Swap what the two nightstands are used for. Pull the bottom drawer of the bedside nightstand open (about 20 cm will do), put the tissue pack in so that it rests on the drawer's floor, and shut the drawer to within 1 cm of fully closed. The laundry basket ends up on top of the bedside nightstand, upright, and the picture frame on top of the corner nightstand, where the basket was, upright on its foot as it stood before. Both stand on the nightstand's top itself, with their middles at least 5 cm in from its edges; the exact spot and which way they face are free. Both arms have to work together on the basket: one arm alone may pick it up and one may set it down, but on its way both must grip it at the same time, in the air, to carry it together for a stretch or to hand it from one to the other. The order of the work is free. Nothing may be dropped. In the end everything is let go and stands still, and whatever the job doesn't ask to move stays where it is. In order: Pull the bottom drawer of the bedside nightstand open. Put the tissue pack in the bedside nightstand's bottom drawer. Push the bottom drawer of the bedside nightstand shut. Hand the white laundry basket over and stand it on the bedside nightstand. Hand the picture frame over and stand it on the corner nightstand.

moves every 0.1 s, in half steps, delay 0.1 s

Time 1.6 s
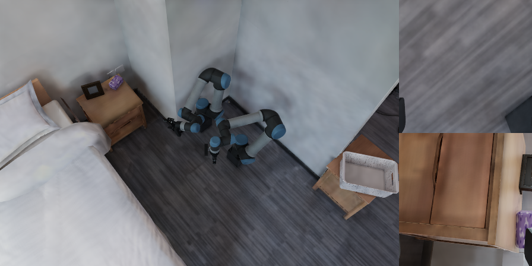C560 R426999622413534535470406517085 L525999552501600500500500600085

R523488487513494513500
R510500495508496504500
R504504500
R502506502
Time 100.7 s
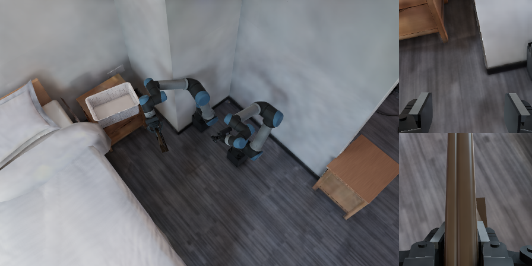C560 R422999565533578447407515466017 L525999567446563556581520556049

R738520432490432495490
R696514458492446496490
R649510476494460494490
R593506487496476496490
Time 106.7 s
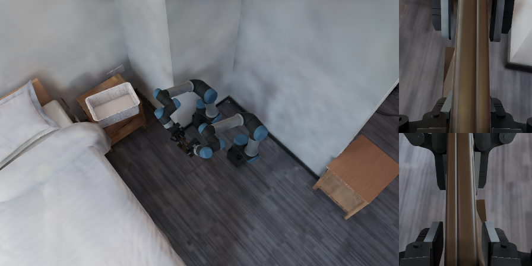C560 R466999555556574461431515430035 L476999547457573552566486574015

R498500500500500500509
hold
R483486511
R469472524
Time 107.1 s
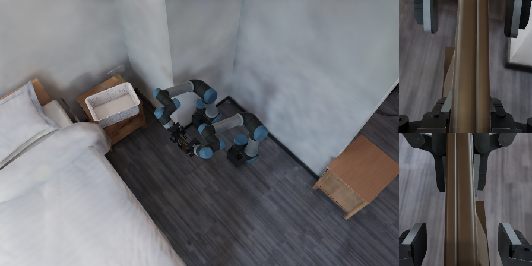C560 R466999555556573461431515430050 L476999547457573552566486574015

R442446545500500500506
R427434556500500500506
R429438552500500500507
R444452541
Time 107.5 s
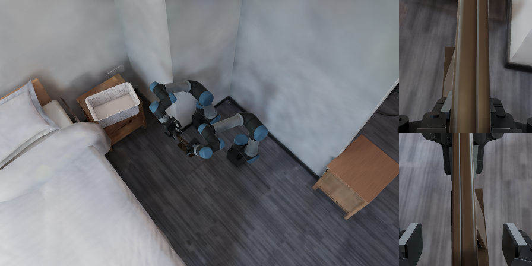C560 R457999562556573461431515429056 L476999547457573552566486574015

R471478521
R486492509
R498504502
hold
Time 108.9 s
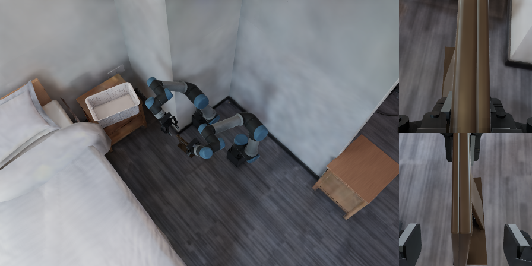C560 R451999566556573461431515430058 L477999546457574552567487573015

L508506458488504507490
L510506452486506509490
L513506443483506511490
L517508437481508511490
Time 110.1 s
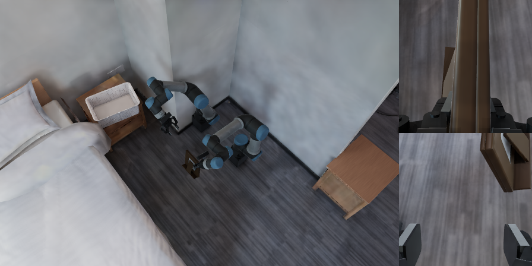C560 R451999566556573461431515430058 L490999511450581530577527558015

L564514391464516506490
L572514388464516504490
L582516386462518502490
L590516386460520500490
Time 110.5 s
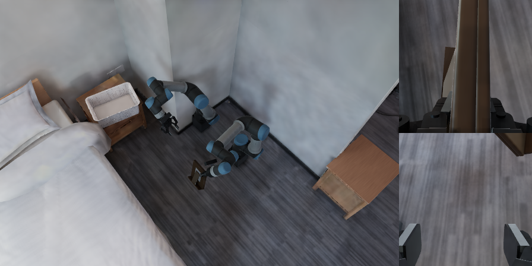C560 R451999566556573461431515430058 L502999492449584516581541542015

L598514387460520498490
L608514389460520494490
L616514390460520492490
L626516392460522490490
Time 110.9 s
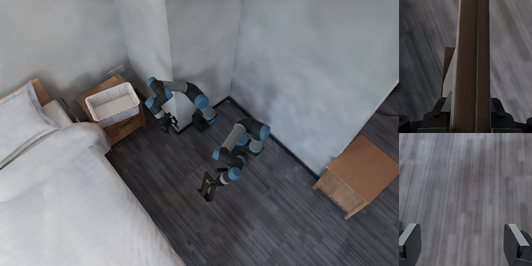C560 R451999566556573461431515430058 L520999472452588502586547520015

L634514395461522488490
L641514399461524484490
L649512405463524480490
L659512412465524476490
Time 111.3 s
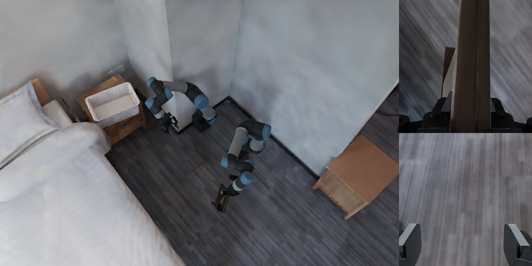C560 R451999566556573461431515430058 L545999454458590486591541495015

L666512418467524474490
L672512425467524472490
L680512433469524470490
L685510443472524469490
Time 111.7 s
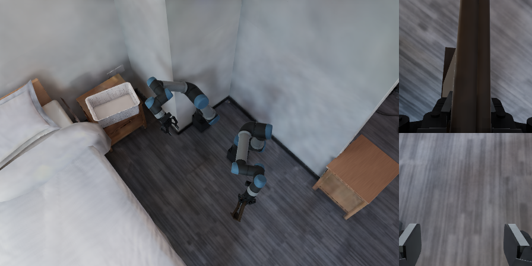C560 R451999566556573461431515430058 L575999440470592473594523474015

L691510452476524467490
L694508462480524463490
L698508472482524461490
L699508482486524461490
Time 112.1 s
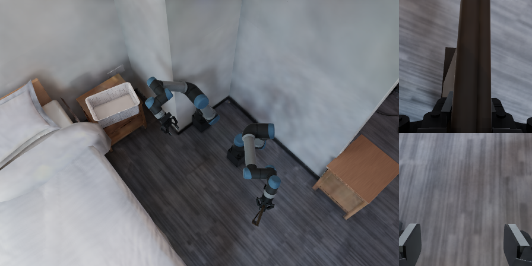C560 R451999566556573461431515430058 L609999433485592463590498457015

L701508492488524461490
L702506502492522460490
L702504514494522458490
L699504524498522458490
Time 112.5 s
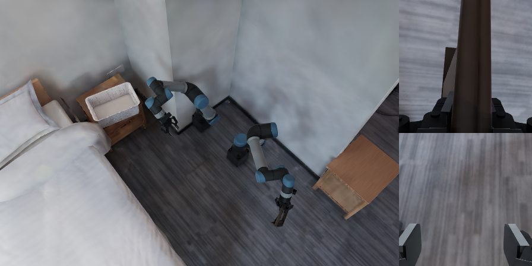C560 R451999566556573461431515430058 L645999433502591458579473445015

L696504536502522460490
L694504544504520460490
L690502554508518460490
L685502562510518460490
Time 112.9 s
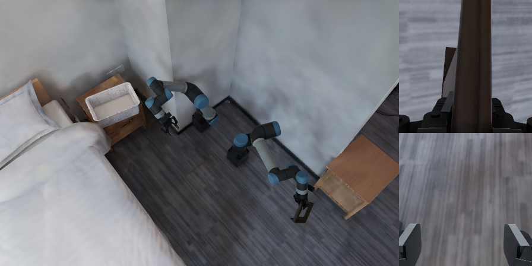C560 R451999566556573461431515430058 L679999440519589458562456435015

L679502569514518463490
L672502575514516465490
L666502581516514467490
L660500588518514467490
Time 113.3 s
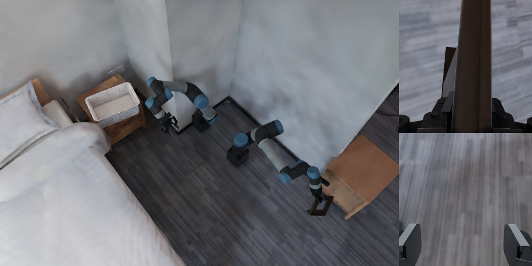C560 R451999566556573461431515430058 L711999453534586462543450425015

L652500592522514469490
L641500595522512471490
L633500597521512475490
L625500599521510475490
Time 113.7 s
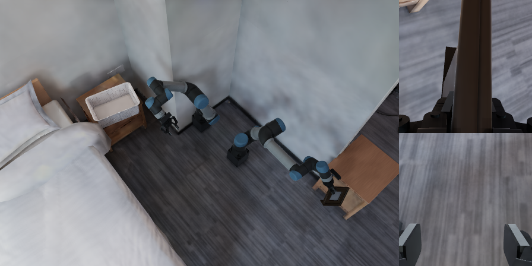C560 R451999566556573461431515430058 L737999470547583470526454415015

L617500598523510477490
L609500598523508479490
L599500595523508483490
L591500593523506485490
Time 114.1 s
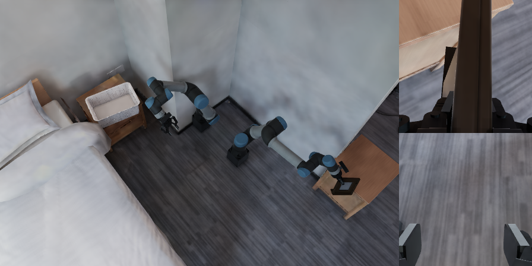C560 R451999566556573461431515430058 L757999488557579478515464408015

L582500588521506485490
L576500584521504487490
L566500577519504489490
L558500571516504491490
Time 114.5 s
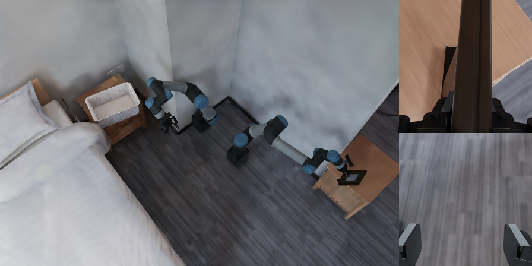C560 R451999566556573461431515430058 L771999503562577486508476403015

L551500565514504491490
L543500556512502493490
L538504548512502495490
L530504540510500497490
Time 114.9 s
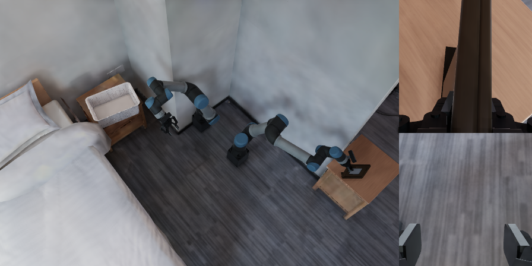C560 R451999566556573461431515430058 L779999515566575491505484401015

L523502529506500496490
L515500517
L510500508
L506500504
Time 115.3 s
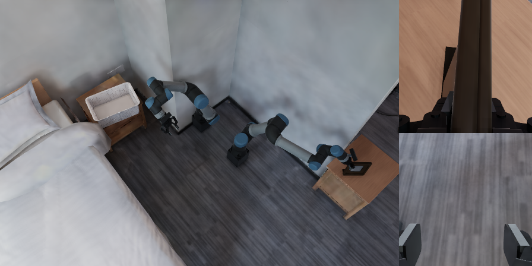C560 R451999566556573461431515430058 L782999519567574493504488401015

L506500504
L504500502
L504500502
hold
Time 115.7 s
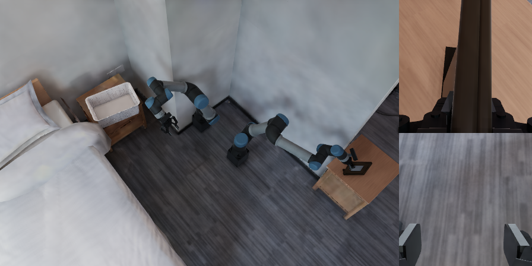C560 R451999566556573461431515430058 L783999519567574494504488401015

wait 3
L500502500
L500504500
L500506500
L500506500
L500508500
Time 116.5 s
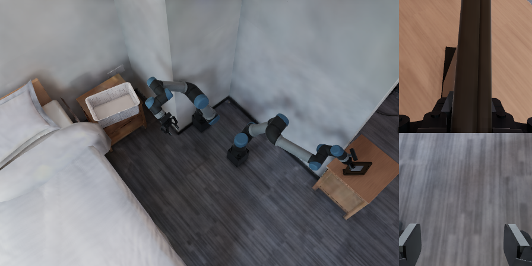C560 R451999566556573461431515430058 L783999519567574494504487401015

L500508500
L498508500
L498508502
L498510502
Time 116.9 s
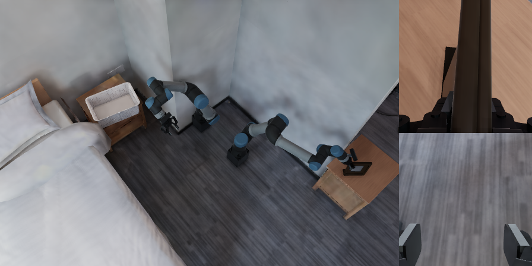C560 R451999566556573461431515430058 L783999519567574494504487401015

L498506500
L498504500
L498504502
L498506500
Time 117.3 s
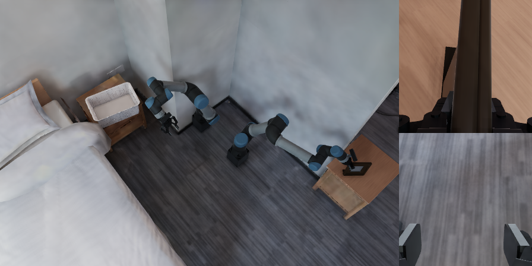C560 R451999566556573461431515430058 L783999519567574494504488401015

L498506500
L498504500
L498506502
L496504502
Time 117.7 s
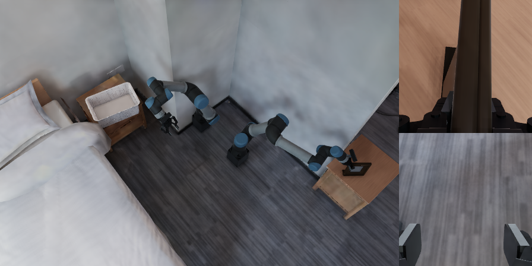C560 R451999566556573461431515430058 L783999519567574494504488401015

L496504502
L496502500
L498502500
L496502500
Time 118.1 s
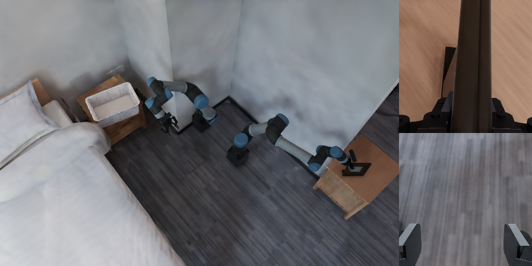C560 R451999566556573461431515430058 L783999519567574494504488401015

L496504502
L496504502
L496500502
L496498500
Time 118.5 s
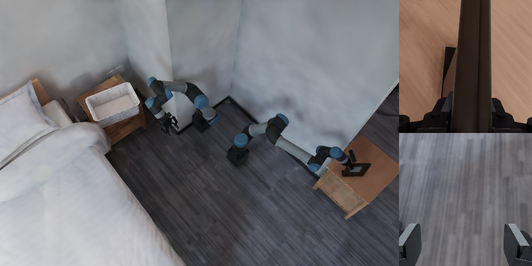C560 R451999566556573461431515430058 L783999519567574494504488401015

L496500500
L496500502
L496502502
L496498502
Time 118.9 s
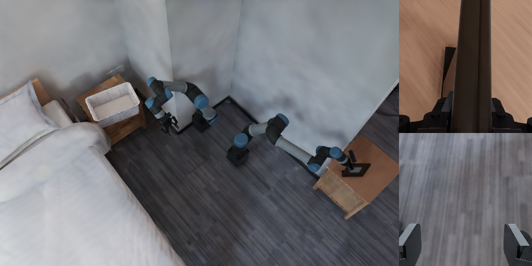C560 R451999566556573461431515430058 L783999519567574494504488401015

L496496502
L496498502
L496500502
L500500500
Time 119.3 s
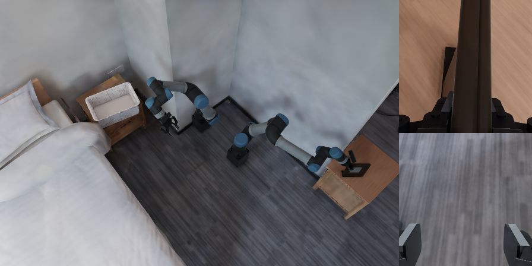C560 R451999566556573461431515430058 L783999519567574494504488401015

hold
hold
hold
L498500502500500500540
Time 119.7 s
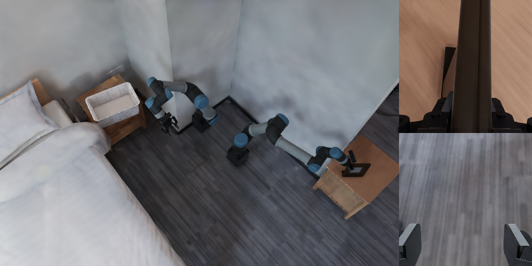C560 R451999566556573461431515430058 L783999519567574494504487401015

L498500502500500500540
L498500500500500500540
L498498500500500500530
L498496500500500500518
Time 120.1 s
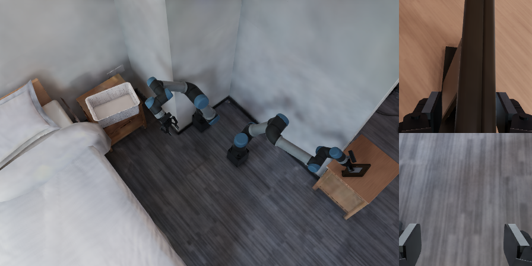C560 R451999566556573461431515430058 L783999519567574494504488401043

L500496500500500500506
L484484501
L470470502
L446450503
